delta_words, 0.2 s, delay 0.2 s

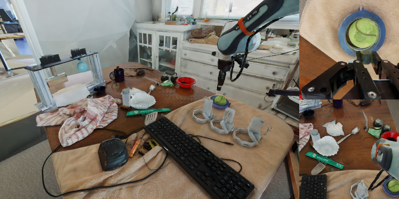R 393 400 795, 0 100 0, -38 0 -92, 18. Camera 522, -1 51 86, 100 2 0

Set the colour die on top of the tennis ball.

R down 1 near 3 tipaway 0 close 18
